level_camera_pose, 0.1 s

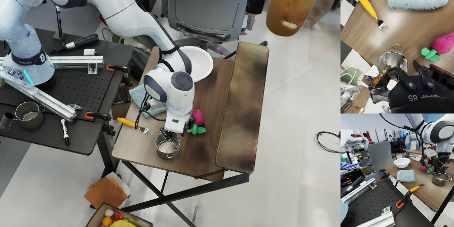R 36 1159 685, -3 100 2, 87 2 50, 46. Camera 1220, 1 83 57, 100 -1 0
R509790421497600502587502550046

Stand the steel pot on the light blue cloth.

R510792420500600500586500551046
